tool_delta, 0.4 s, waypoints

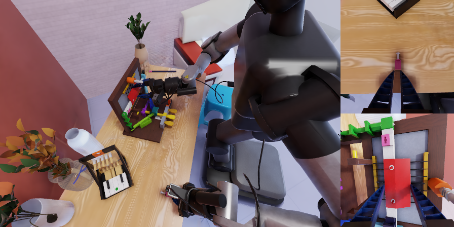R -186 571 539, -98 20 -2, -20 -98 6, 63. L 15 744 51, -55 82 16, 27 0 96, 14. Camera 796, -1 83 56, 100 1 0

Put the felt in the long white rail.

R499500500501500500511 L500500500500500500499
